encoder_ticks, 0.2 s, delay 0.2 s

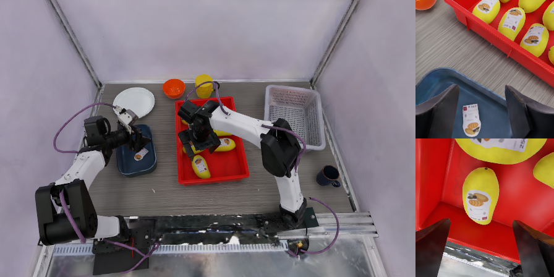R joints 45 116 99 -61 -2 25, 271 -2 108, 11 17 -98, 36 -92 -12, 79. L joints 4 80 43 2 50 28, 356 213 153, 58 -72 -37, -78 -63 0, 58. Camera -162 21 923, 52 -6 -85, -11 -99 0
2557,3371,3174,1352,2026,2328,79,2098,2955,2534,2074,2615,2367,58

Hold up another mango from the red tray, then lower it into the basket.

2555,3380,3157,1386,2028,2343,79,2098,2955,2534,2074,2615,2367,58
